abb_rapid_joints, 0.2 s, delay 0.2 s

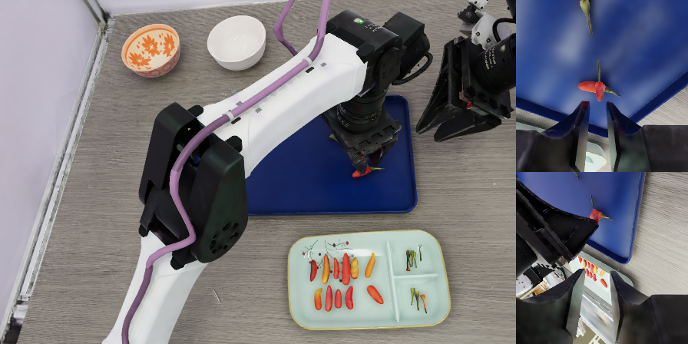R joints 15 118 95 -51 -37 22, 372 -88 113, 5 65 -76, -1 -76 -65, 27. L joints -39 139 123 -73 -9 -73, 358 5 42, 12 11 -99, 56 -83 -2, 20. Camera 0 0 704, 44 22 -87, 10 -97 -20
T_ROB_R: MoveAbsJ [14.6,117.8,94.8,-51.5,-37.4,21.9], vmax, fine, tool0;
T_ROB_R: g_MoveTo 27.2;
T_ROB_L: MoveAbsJ [-39.3,138.7,123.4,-73.1,-9.3,-73.3], vmax, fine, tool0;
T_ROB_L: g_MoveTo 19.9;

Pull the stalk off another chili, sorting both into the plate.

T_ROB_R: MoveAbsJ [14.6,117.8,94.8,-51.4,-37.2,22.0], vmax, fine, tool0;
T_ROB_R: g_MoveTo 28.4;
T_ROB_L: MoveAbsJ [-38.6,139.2,120.8,-69.7,-9.3,-73.6], vmax, fine, tool0;
